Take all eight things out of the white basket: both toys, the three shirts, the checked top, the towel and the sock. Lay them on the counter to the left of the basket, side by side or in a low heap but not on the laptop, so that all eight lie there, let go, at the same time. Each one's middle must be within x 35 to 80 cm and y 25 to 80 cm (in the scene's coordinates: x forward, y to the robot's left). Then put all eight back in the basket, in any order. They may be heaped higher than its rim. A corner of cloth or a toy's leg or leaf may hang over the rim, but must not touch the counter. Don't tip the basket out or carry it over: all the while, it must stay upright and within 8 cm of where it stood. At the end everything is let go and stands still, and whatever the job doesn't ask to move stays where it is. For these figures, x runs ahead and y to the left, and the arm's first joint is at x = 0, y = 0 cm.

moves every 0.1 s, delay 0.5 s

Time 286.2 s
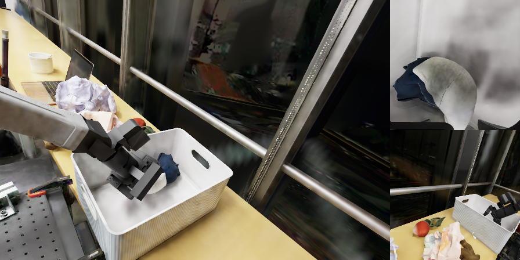C529 R478622374541580543455559432071

R503510505
R503512505
R502514504
R500515501497500501500
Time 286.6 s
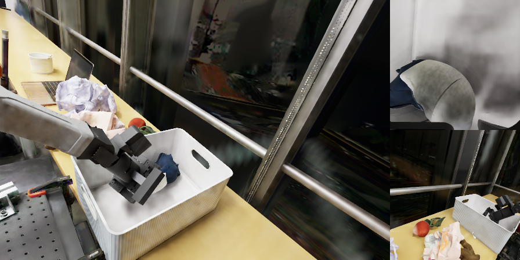C529 R480626375542580543456560433071

R497514499496499502500
R495514497496499503500
R494514496496499503460
R493514496496499503460
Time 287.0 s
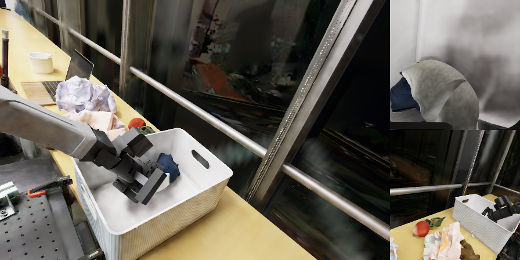C529 R482626377544578545457562435071

R491516495494499504460
R490519492493500504460
R491518492493500504460
R491518493494500504460
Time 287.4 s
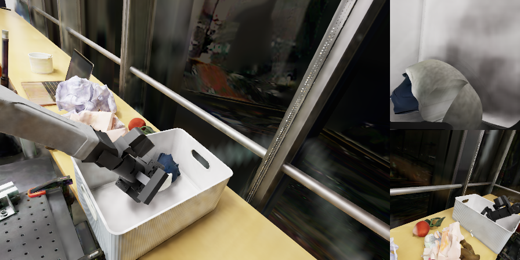C529 R484626379545576547458564436062

R490521491493500504460
R491521491493500504462
R491521491493500504463
R491521491493500504463
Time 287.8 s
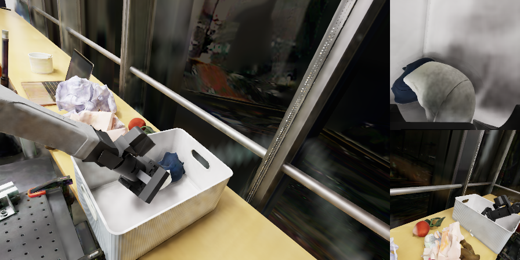C529 R484624380545575548459566437041

R491521491493500504490
R491521491493500504490
R491521491493500504490
R491521491493500504490
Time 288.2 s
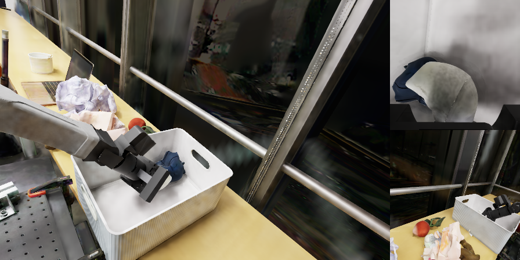C529 R484624380545575549458566437038

R491521491493500504490
R491521491493500504490
R491521491493500504490
R491521491493500504490
R491521491493500504490
R500500500500500500490
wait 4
R498487499
R497473497
R495453496
R493434494500500499465
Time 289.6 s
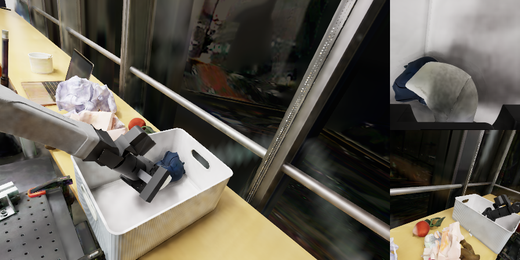C529 R484624380544575549458566437038

R493416494501500497468
R497422497503500495469
R499411498505500493469
R495409498504499493490
R494427497503499494490
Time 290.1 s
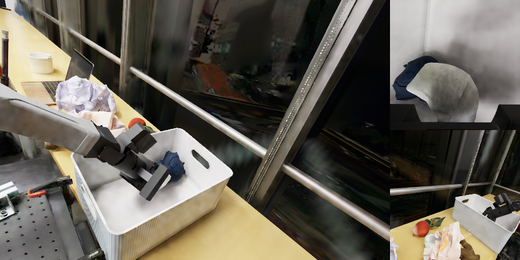C529 R483622379542578547456562435033

R491421497504499494490
R477422502503496495490
R467416509503493495490
R470430510504493494490
